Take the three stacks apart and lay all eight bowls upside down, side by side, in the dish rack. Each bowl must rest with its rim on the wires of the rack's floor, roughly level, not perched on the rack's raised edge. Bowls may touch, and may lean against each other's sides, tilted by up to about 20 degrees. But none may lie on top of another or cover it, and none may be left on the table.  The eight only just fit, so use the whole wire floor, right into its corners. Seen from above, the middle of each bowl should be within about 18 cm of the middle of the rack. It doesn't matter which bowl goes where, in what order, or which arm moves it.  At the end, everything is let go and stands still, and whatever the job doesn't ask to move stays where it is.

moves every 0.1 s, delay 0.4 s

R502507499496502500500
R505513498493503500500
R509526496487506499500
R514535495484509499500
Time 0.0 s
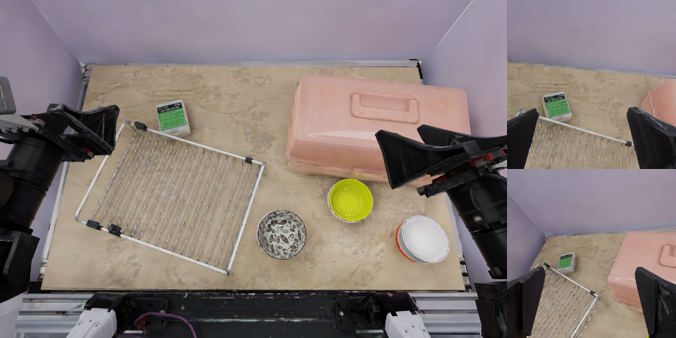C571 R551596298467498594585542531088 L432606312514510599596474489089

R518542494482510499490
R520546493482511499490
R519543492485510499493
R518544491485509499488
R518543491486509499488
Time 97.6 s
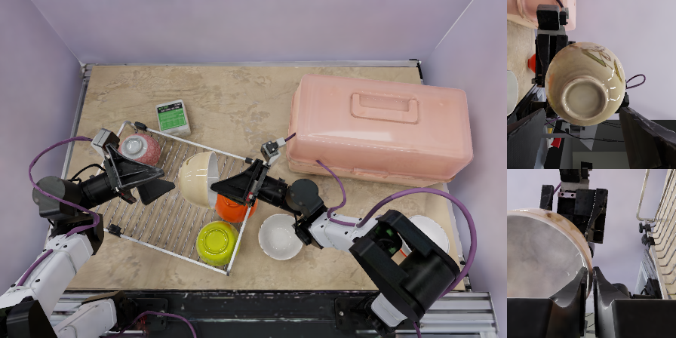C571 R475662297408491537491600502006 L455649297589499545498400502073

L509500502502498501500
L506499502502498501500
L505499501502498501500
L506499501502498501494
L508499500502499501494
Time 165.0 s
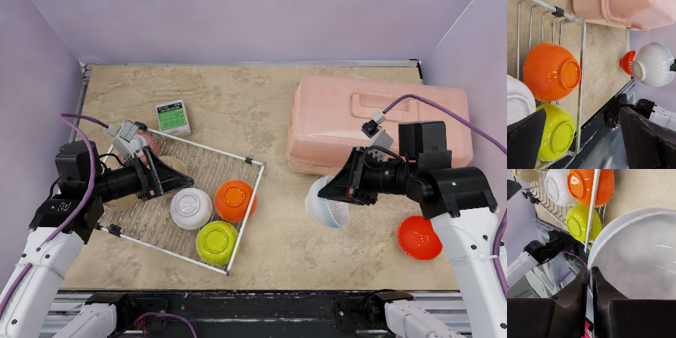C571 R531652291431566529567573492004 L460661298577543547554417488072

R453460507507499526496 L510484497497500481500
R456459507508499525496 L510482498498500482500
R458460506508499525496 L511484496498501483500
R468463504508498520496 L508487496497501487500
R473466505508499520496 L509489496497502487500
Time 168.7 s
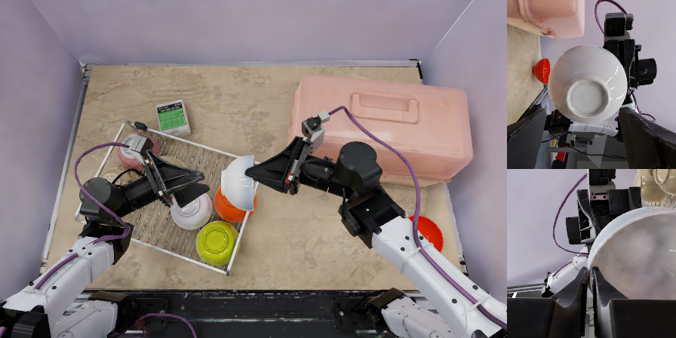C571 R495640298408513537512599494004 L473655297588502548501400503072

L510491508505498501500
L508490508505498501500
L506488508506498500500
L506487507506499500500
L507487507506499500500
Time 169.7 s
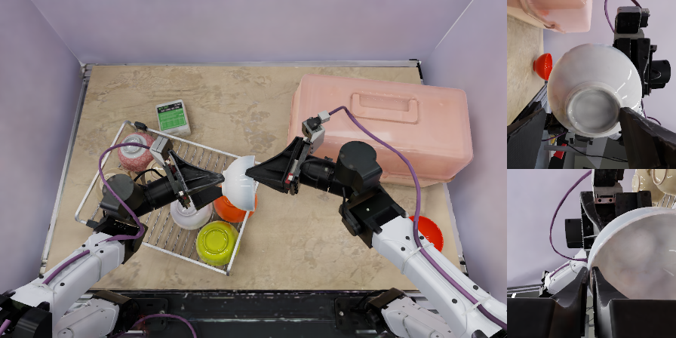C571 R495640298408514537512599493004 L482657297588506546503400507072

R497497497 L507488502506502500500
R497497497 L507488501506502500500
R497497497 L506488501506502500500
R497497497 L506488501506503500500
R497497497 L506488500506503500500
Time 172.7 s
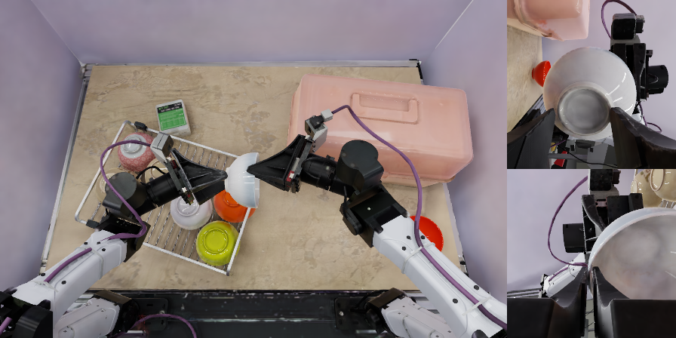C571 R496640299409514539512599494011 L484656299587505549503400504055

R501505500 L500495500
R506505500 L495497500
R512505501 L489497500
R522504500498500494500 L479497501501500504490
R532505500498501489500 L469496501501500508490
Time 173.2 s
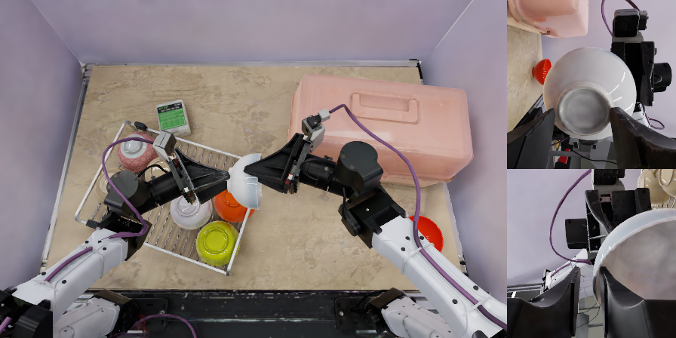C571 R495638298408512537511599495019 L485654298588504547504400502055

R544510499498502483500 L462494502502498513490
R549516496499502478500 L462494501503498517490
R543529494496502477500 L472496496502500516490
R543545491491501474500 L474499493501502517490
R544554489488501473500 L473503491500503517490
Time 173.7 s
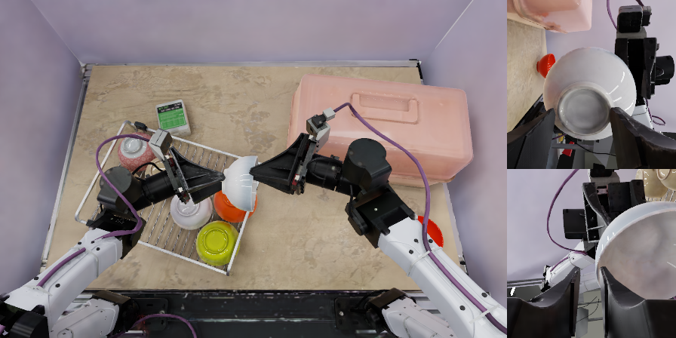C571 R499636297408514536513599496019 L480654298589508545508400501055

R542552489488501475500 L474504491499502516490
R546550486490501474500 L473502490500502516490
R547548482491500474500 L473502487500503517490
R544544482491500476500 L475500488500503515490
R546544481491501475500 L474500488501502516490
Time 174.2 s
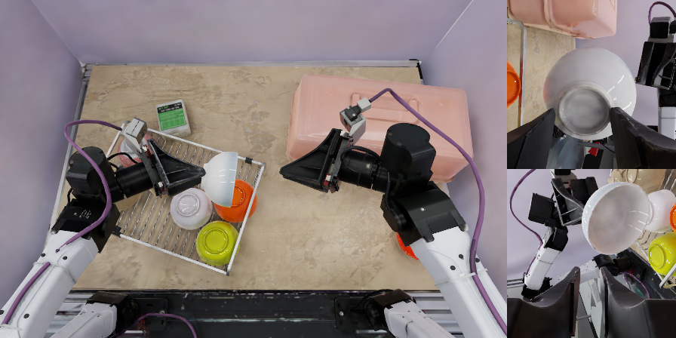C571 R514635296413529539532595502020 L470652300585524547529404496055

R548547479490501473500 L474503487500502517490
R545544480490501475500 L475505489499501515490
R548545480490502474500 L473506490499500516490
R549546478490501473500 L472508491499500517490
R546543478490501475500 L475509492498499515490
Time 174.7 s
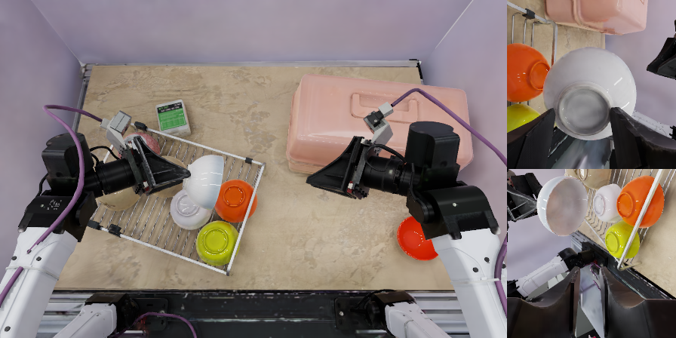C571 R527642293421548539553585502020 L461650299580539546548412492055

R548543477490501474500 L475508492499499516490
R550542475490501474500 L474508491499499517490
R546539475490501476500 L476507492499499515490
R548540474489501475500 L474506493499499516490
R548542471488500474500 L473508492499499517490
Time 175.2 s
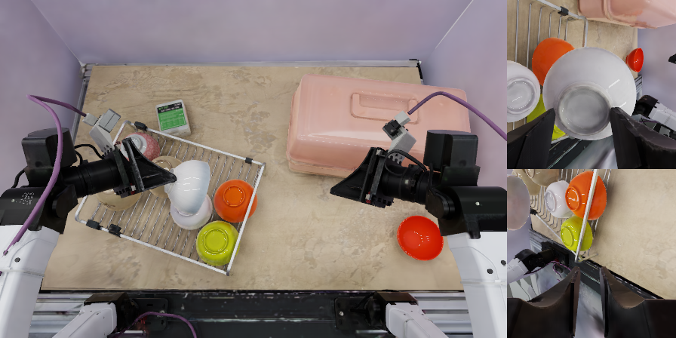C571 R540650291435564541571570502020 L453651297571553547565425488055

R545542472487500477500 L475508492499499516490
R547546469487501476505 L474509492499498516490
R548550467486501475505 L474509492500498517490
R544549466485501477500 L476508493500498515490
R546548467485501477500 L475508493501498517490
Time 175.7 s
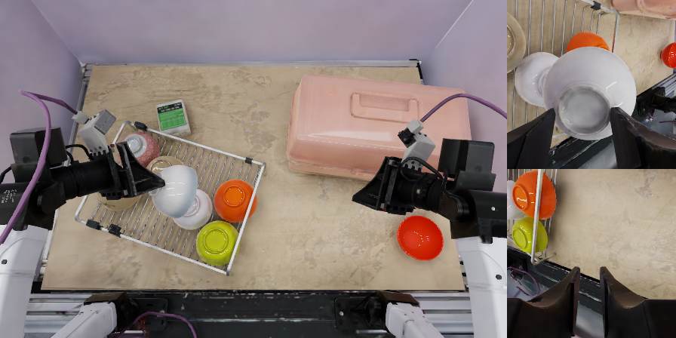C571 R554656289453576544586551503020 L446652295559565547579440485055

R547549468486501476500 L475508493501498518490
R544547470486501478500 L477507493502498516490
R544548471487501477500 L478508493503498517490
R544546473488501476500 L479509492503498517490
R541546473488502477500 L482511492503498516490
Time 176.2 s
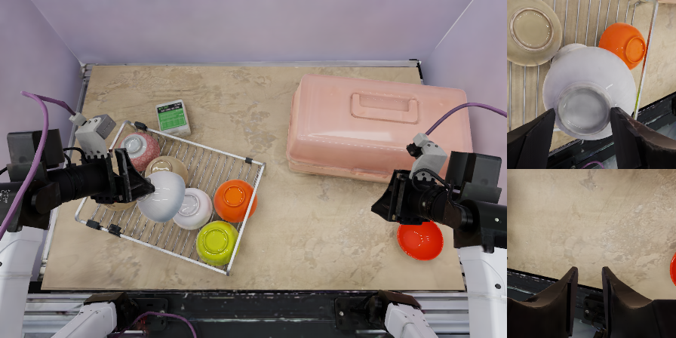C571 R567665285473585545596530502024 L438656294546576547589457483055

R537544474488502478500 L485518492501498516490
R532541476489502480500 L487523492500498515490
R528539477488502481500 L488524495500497514490
R524536477488503483500 L488520498502497512490
R520531478488502486500 L489514500503496510490
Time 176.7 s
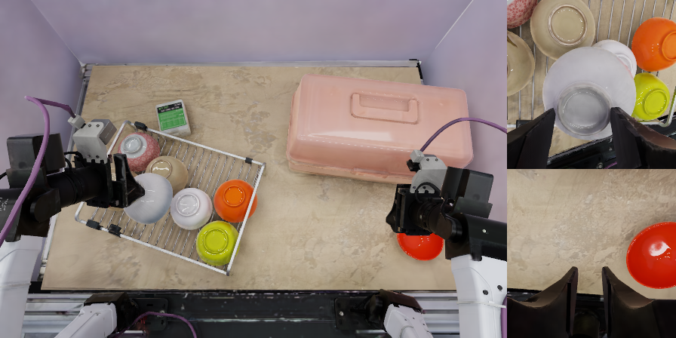C571 R578676281493589544600507501024 L432657293530581550595476481055

R517530478488502487500 L491512501504496509490
R516529477488503488500 L493512501503496508490
R514530476488503489500 L494513500503496507490
R514530475487503489500 L494513500502496507490
R515529475487504489500 L494513500502495506490
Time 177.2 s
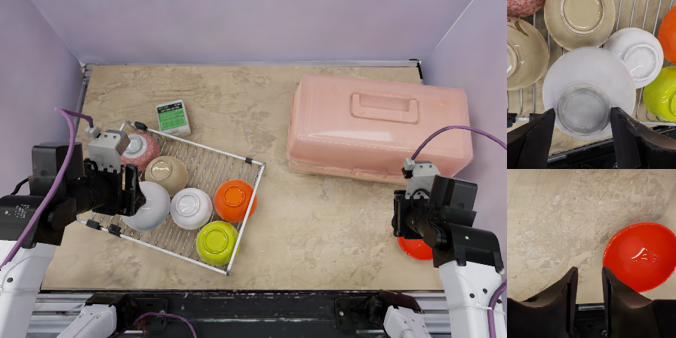C571 R584683281507589545600491500024 L431664291519585549597490479054

R513527476487504490500 L494510501503495505490
R513525475487504492500 L493508501503494503490
R512523475487504494500 L492506500502494502490
R512522474487505495500 L493504500502494501490
R511522473487504495500 L494505500501494501490
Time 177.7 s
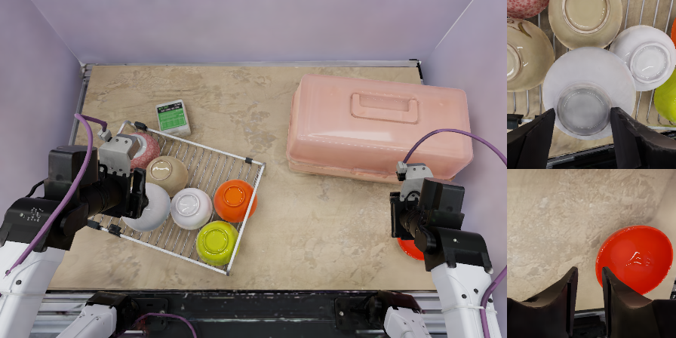C571 R585686281514588546599483501024 L431667291514586550597498477054

R511522473486504495500 L494505500501494501490
R511522472486504495500 L495504499501495500490
R509519475487504496500 L496503500501496500490
R506514480490503497500 L498501500
R504508487493502498500
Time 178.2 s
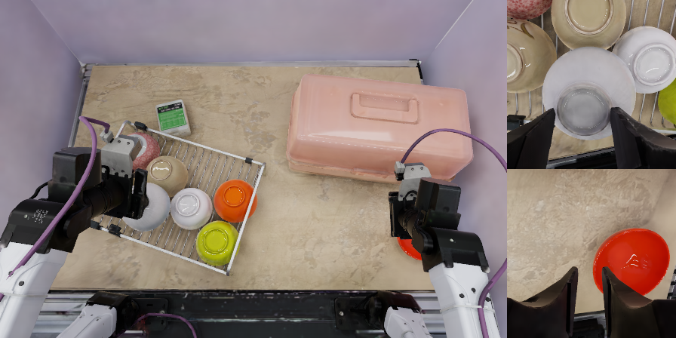C571 R586687282517587546598481501024 L431668291511585551598500478054

R502504492496501499500
R501501497
hold
hold
R499499502
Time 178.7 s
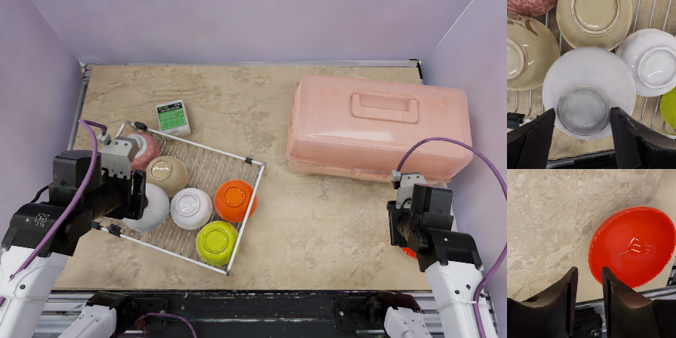C571 R588692276522591537597477500024 L430668291509585552598501481054

R499499502
R499499502
R499499502
R499499502
R499499502
R499499502
hold
R499501502 L497505498
R499504501 L495509496498500501490
R500506502 L494513496
R500508502 L495513498499501502490
R501509502 L497516500
R501509502502499501500 L498519501
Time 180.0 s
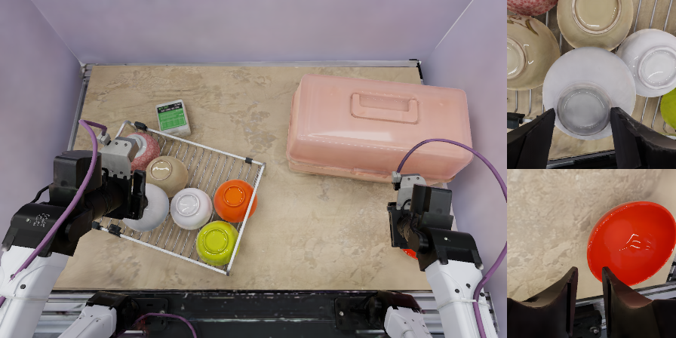C571 R589692275522591535597476500024 L429669290509585552598501482054

R501509503 L498518501
R501509503503499501500 L498516501503502500490
R502513504503499500500 L499512502503502500490
R503517504503499500500 L499509503503502500490
R503517504503499500500 L501507502503502500490
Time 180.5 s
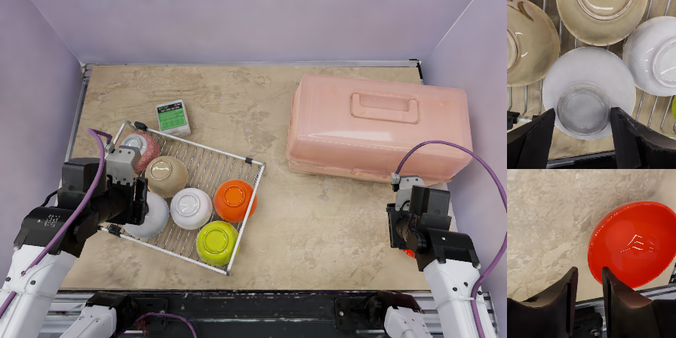C571 R589694274522591534597477500024 L428677288507587548599501483054

R503514506503498500500 L501507502
R502508507503498500500 L501506501
R501504507503498500500 L501508501
R500502506503499501500 L501508501
R499502504 L500508501
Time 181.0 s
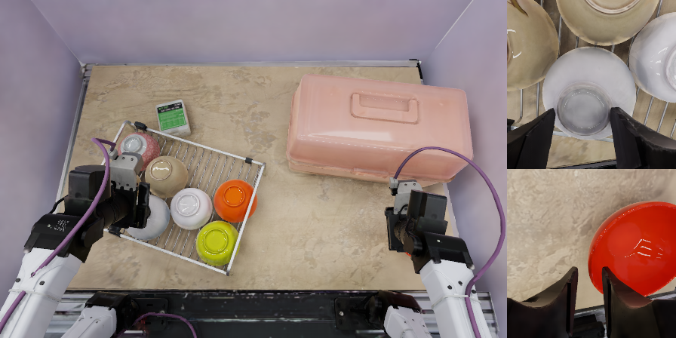C571 R590700273522591534597477500024 L427682288507586550599501483054

R499502503502499501494 L500508501
R499502502501499500494 L500508501
L501508501
L501508501
L500508501
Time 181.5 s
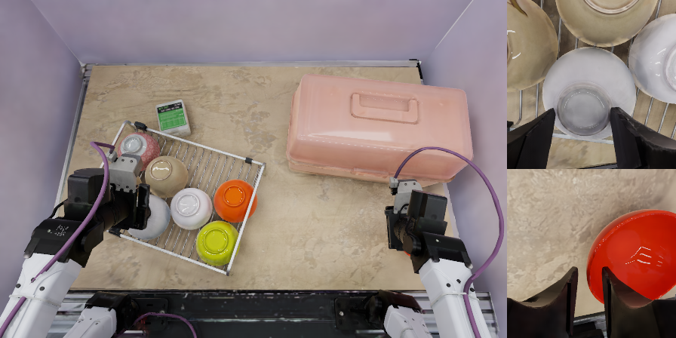C571 R590701275522591536597477500023 L427683288508585552599501483054

L500508501
R500500499500500500481 L500506501498502501514
R500500499500500500481 L500505501498502501510
R500498499500500500490 L500499501498501501509
R500497499 L500493498
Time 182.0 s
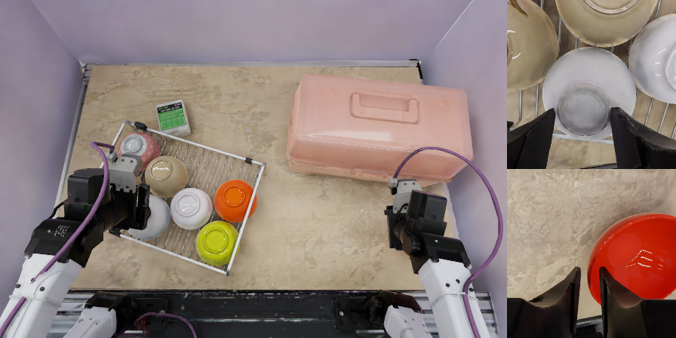C571 R590701275522590537597477500019 L427683288508585552599501483054

R500491499 L500485497
R500486499 L500476497
R498471500500500505497 L501469497497501496500
R496457503500500509497 L502469495495500492500
R488447509501501513497 L505475493493500487500
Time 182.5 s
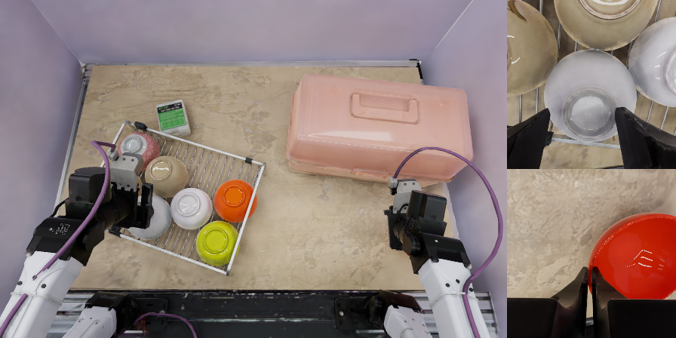C571 R590701275522590537597477500004 L427683289508585552598501482065

R478449510501500515497 L510481492492502484500
R469458505498500517497 L515484492492503482500
R462465502497500519497 L519485494492503481500
R458466504497502520497 L522484496493503481500
R456466506498502520497 L524484497494502480500
